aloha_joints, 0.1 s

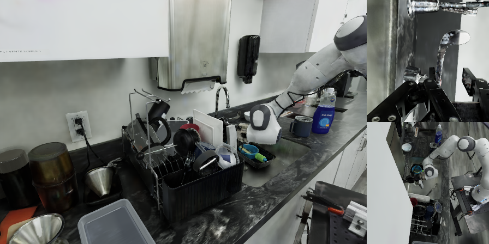R joints -72 63 42 -105 131 138 -103, 683 -298 228, 99 -3 -15, 15 0 99, 40. Camera 244 552 622, 55 -76 -35, -81 -58 -1
[-1.264, 1.096, 0.728, -1.834, 2.283, 2.412, -1.804, 0.46]

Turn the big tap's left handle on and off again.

[-1.260, 1.088, 0.723, -1.843, 2.307, 2.429, -1.823, 0.46]
